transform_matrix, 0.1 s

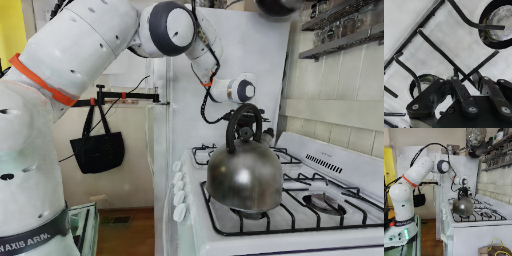R 700 208 58, 1 0 -100, -44 90 0, 31. Camera 159 -394 290, 41 90 -17, 91 -41 3
matrix: -0.896 -0.444 0.007 0.700 -0.444 0.896 0.004 0.208 -0.008 0.001 -1.000 0.058; gripper: 0.031

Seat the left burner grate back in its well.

matrix: -0.897 -0.442 0.000 0.697 -0.442 0.897 0.002 0.206 -0.001 0.002 -1.000 0.058; gripper: 0.000
